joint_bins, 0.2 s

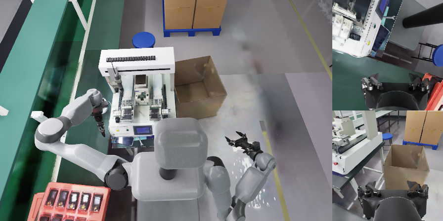R joints 82 -73 -86 116 5 -30 -79, 294 -446 240, 74 33 -59, 39 -92 -2, 89. L joints 111 33 -55 -91 -30 35 81, 332 426 266, -38 0 -92, -86 -37 36, 89. Camera -135 4 1462, 46 -1 -89, -3 -100 -1

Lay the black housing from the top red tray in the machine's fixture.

128 128 128 128 128 128 128 255 124 125 130 124 130 131 127 155
